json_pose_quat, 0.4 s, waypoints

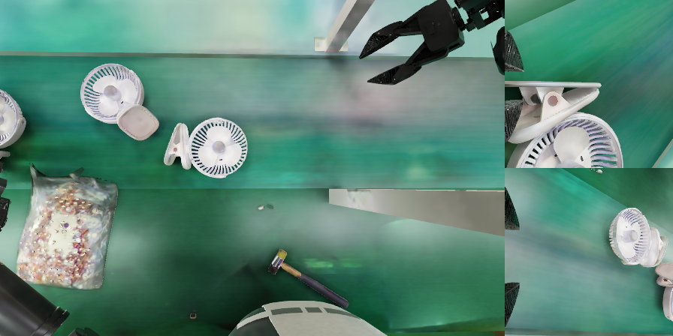R 531 -172 200, -21 64 -74, 96 26 -5, 51. L 323 726 48, 41 55 -73, 84 -55 6, 27. Camera 278 92 782, 7 -3 -100, 0 -100 3
{"right": {"position": [0.531, -0.172, 0.200], "rotation": [0.300, -0.573, -0.736, -0.200], "gripper": 0.051}, "left": {"position": [0.323, 0.726, 0.048], "rotation": [0.152, -0.813, -0.451, -0.336], "gripper": 0.027}}

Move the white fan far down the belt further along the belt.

{"right": {"rotation": [0.300, -0.572, -0.737, -0.199], "gripper": 0.052}, "left": {"position": [0.308, 0.705, 0.105], "rotation": [0.152, -0.813, -0.451, -0.335], "gripper": 0.038}}
